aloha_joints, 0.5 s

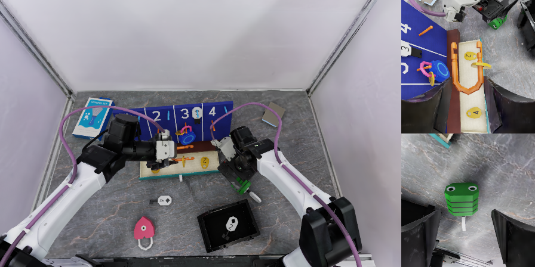R joints 21 100 73 -53 -3 -22, 300 -187 73, 13 12 -98, 69 -72 0, 80. L joints -23 90 73 -28 48 52, 334 46 211, 16 -87 -47, -97 -5 -24, 46. Camera 56 -23 877, 47 -2 -88, -2 -100 1
[-0.400, 1.569, 1.276, -0.487, 0.834, 0.909, 0.54, 0.372, 1.754, 1.268, -0.918, -0.045, -0.383, 0.93]

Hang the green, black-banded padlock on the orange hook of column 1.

[-0.400, 1.569, 1.276, -0.487, 0.834, 0.909, 0.00, 0.402, 1.797, 1.302, -0.999, -0.009, -0.378, 0.93]
